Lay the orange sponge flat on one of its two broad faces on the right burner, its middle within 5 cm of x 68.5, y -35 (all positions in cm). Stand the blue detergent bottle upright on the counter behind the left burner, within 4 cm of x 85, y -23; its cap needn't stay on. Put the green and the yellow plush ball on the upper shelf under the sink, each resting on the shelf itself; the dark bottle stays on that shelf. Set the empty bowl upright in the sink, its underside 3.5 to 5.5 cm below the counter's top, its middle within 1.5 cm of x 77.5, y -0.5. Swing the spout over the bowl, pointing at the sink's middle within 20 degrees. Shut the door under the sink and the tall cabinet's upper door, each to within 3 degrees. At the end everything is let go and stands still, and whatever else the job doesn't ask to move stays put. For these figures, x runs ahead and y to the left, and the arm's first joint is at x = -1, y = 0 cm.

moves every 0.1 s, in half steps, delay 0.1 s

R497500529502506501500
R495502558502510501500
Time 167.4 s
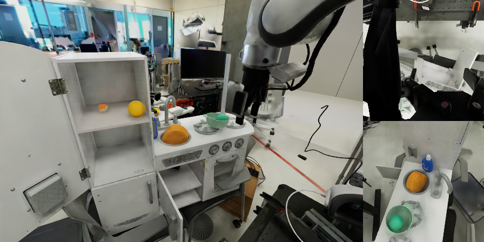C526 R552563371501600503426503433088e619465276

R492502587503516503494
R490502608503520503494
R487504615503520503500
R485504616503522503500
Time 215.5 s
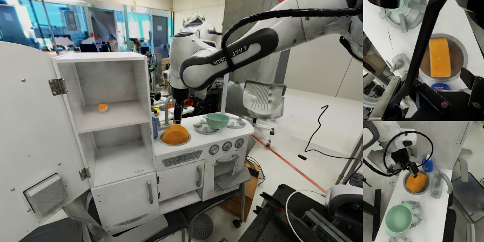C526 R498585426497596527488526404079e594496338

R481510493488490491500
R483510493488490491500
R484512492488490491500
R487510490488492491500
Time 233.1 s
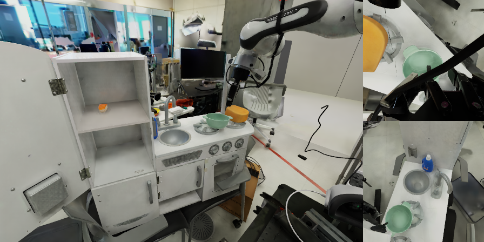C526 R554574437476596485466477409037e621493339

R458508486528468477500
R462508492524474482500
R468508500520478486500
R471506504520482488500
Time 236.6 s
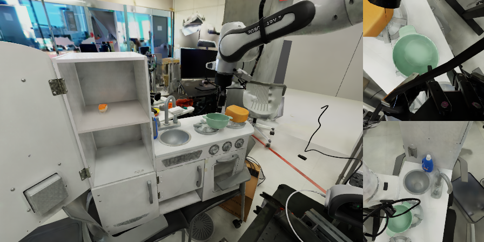C526 R544580433496600500486500401034e613489335

R504550491
R504548495
R505544498506500502500
R506540500506502502500
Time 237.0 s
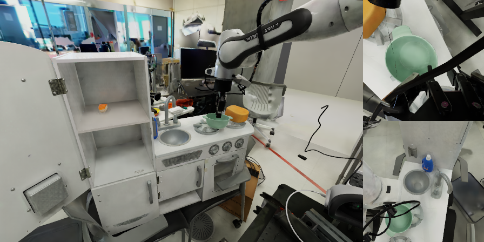C526 R544586432496600499487498401034e613490337

R506534500506502502500
R506530500506502502500
R506528500506500500500
R507528498506500500500
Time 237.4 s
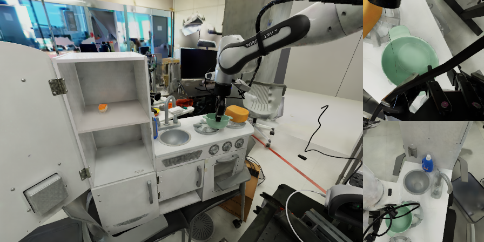C526 R544590432495600499486498401034e613491338

R507528498506500500500
R507522498506502500500
R506516500506502500500
R506510500
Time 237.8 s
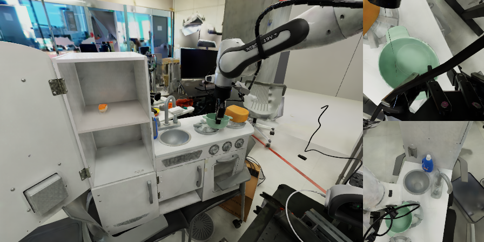C526 R544592431495600499486498401034e613492338

R506508500
R506506500
R506506500506500500466
R507506498504500500466
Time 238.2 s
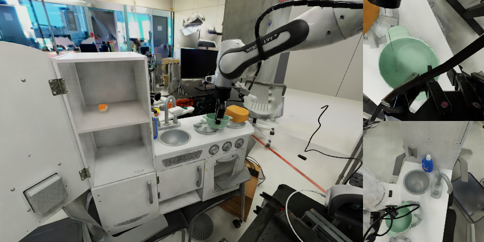C526 R544593432495600500486499401032e613492338

R508502497503500499468
R508496497503500499479
R506492496501500498489
R503492497500500500495
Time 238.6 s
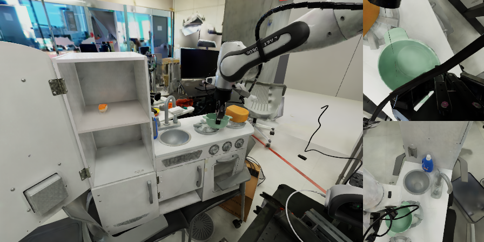C526 R544594432495600501486501401005e614491338

R500498496500500500495
R499500497499500502495
hold
hold
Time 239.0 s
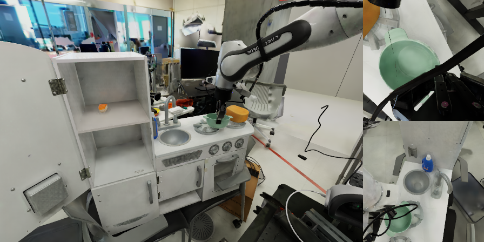C526 R545594431495600502486501401005e614490337

hold
R497498501
R496498500
R496498499
R496498499
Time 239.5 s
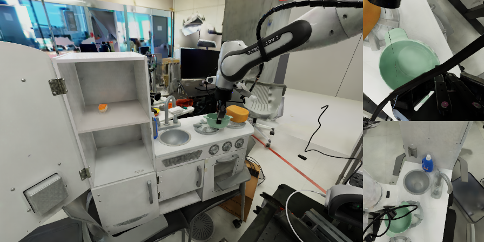C526 R545594431495600502486501401004e614490337

hold
hold
hold
hold
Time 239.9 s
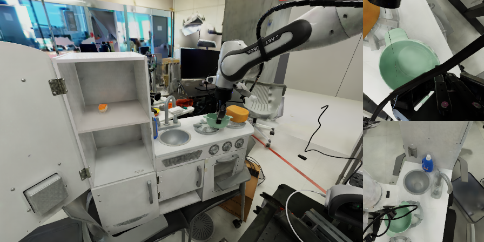C526 R545593431495600502486501401004e614490337

R496472500
R492444499500496500495
R465442491501484498495
R442452479500474496495
R433470474498470495495
R422490474498468495495
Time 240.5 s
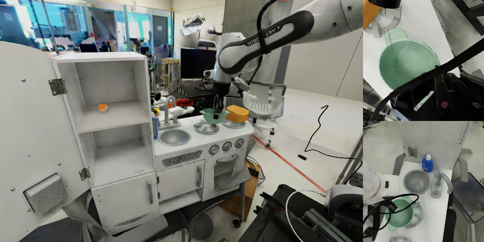C526 R537585429493600503495502400004e612488335

R417502476498464493495
R423508483500466494495
R417514487500464494495
R416516489500464494495
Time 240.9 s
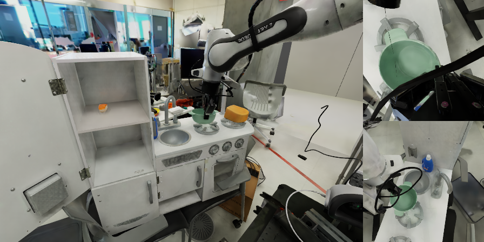C526 R525584423494600503512503401004e608489335

R421516493500466496495
R417516493500464496495
R413516492500464494495
R419516494500466494495
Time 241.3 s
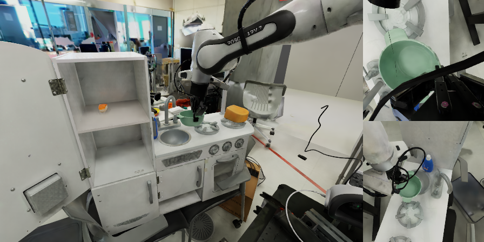C526 R513585419494600503529504404004e602492337

R419534494498468493495
R424548496498470495495
R432560499500472496495e442562529
R454568508500480496495e453556527
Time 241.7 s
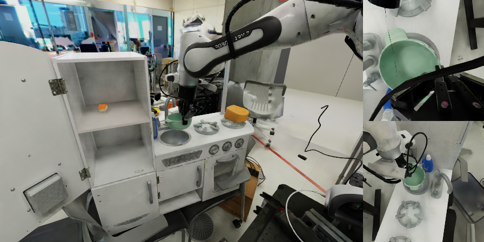C526 R503588415494600502543504410004e597496339

R475568516500488496495
R487562523501494496495
R492554527
R494548526
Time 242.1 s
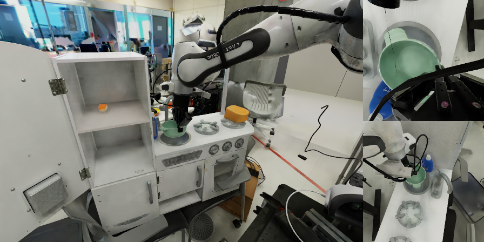C526 R499596414495600500548502413004e594501341

R491542524
R489538522
R490536520
R490536520
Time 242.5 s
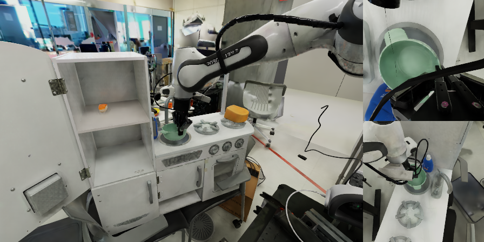C526 R499600414495600500549502413004e593502342

R492536520
R493532519
R493526519
R493522519
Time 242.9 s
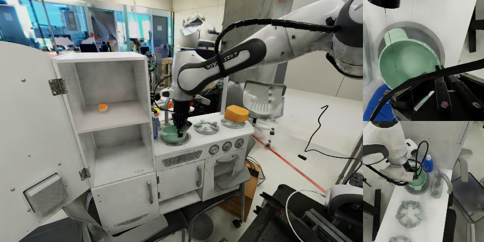C526 R499602414495600500549502413004e593503343

R493518519
R493518519
R493518519
R492516516
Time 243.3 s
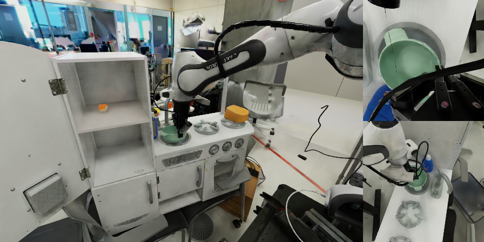C526 R499603415496600501549503413004e592504343

R492514510
R495508507
hold
R502496501
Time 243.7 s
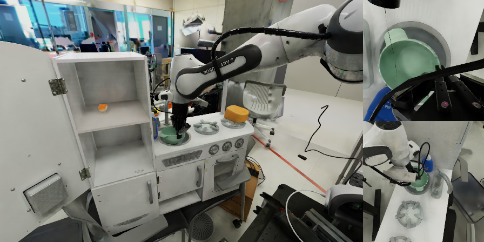C526 R498605417496600502550503413004e591506344

R503494499
R503496497
R504496495
R504498495
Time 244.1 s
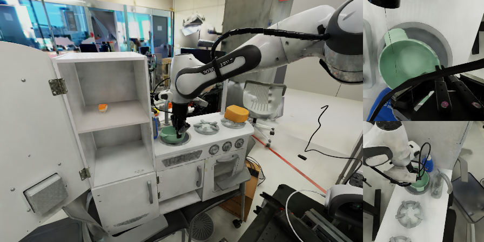C526 R497605417496600502549503413004e591506344

R504498495
R504498495
R504498495
R504498495
R504506495
R506514496
R506520496
R506524496
R505528498
R504530501501500498495
R501530503
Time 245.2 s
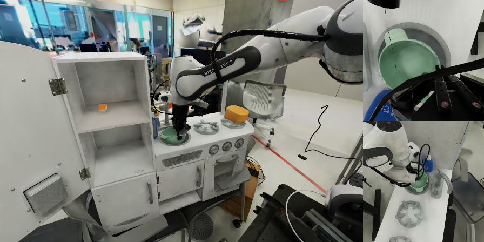C526 R498606416497600501549502413004e591507344

R499524504
R497518503
R494512504
R496510505
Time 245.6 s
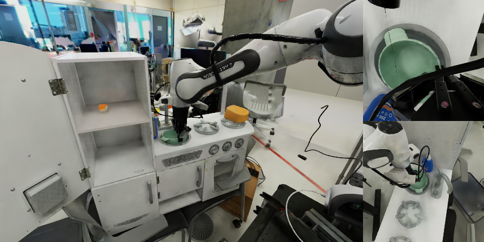C526 R499609416498600501549502413004e591507345

R496510505501500503514
R496510505501500503511
R494508504501500503511
R494508504
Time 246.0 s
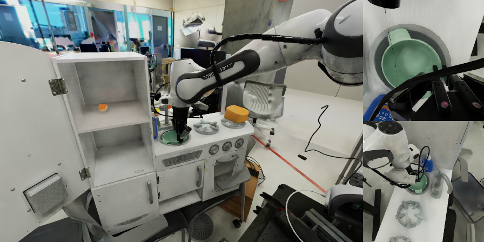C526 R499609416498600501549502413016e591508345

R495506502
R497504501
hold
hold
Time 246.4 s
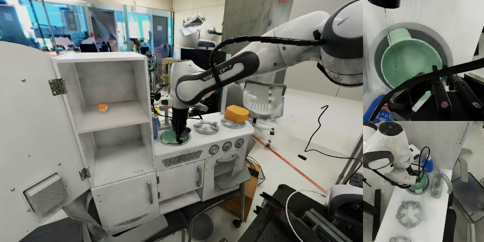C526 R498610417497600502549503413016e590508345

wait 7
R500470500
R500442500
R494402504499504504500
R490370503495508507500
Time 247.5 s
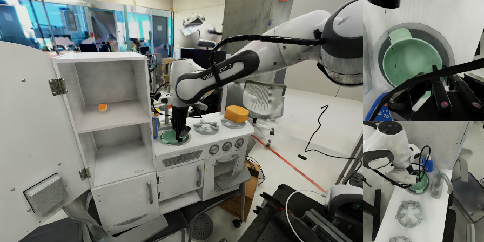C526 R497606418496600503548505413016e590507344

R477362504490516515506
R467368508485524522506
R456396513482528529509
R450422517481530533505
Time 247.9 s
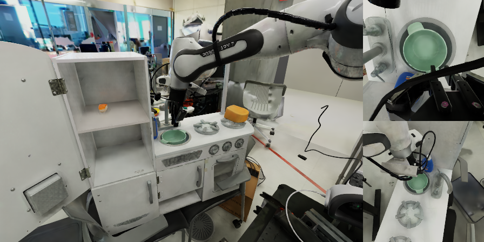C526 R491586421486599503539508408023e591504343

R446444518478532534509
R439454524479532537505
R432460527480532540509
R427462532480534541505
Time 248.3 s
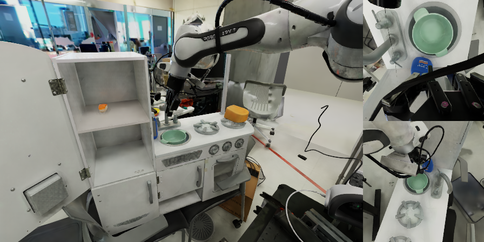C526 R484577425471596500523507403032e591505343

R427462532480534541510
R429460533480534541505
R448470523483524532500
R469480514488514521500
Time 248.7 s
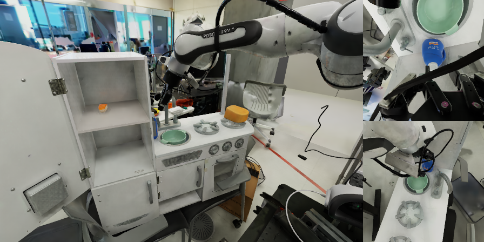C526 R474572430455589501506504400042e590509345

R483490506490506513500
R490492503492502510500
R492492499493502508500
R494494498493502508500
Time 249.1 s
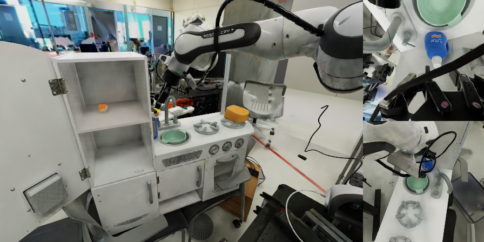C526 R473572430453588500504502400042e590511346

R496496499493500506500
hold
hold
hold
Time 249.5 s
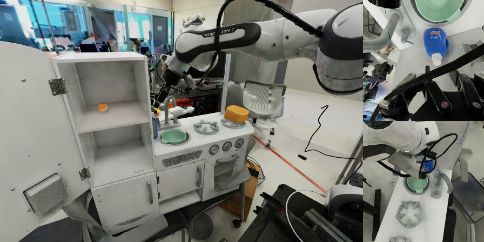C526 R472571431450586498503500400042e590512347

R503500497
R503500497
R503498497e496490494
R503500497e496490494
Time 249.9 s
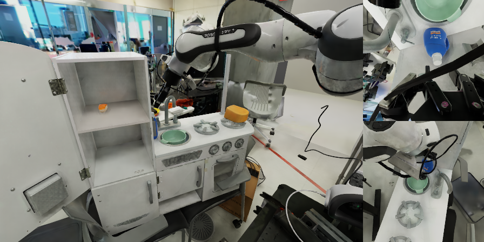C526 R471571430449586498503499400042e590512347

R505500498
R506500500504500495500
R504498500504500495500
R503496499
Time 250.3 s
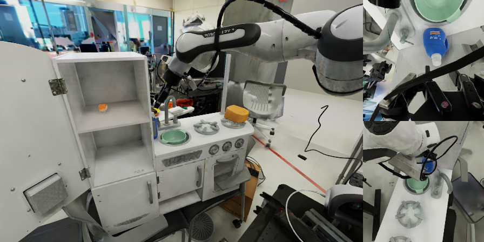C526 R472571430449586497504499400042e590512347

R501496498
hold
hold
R503504499
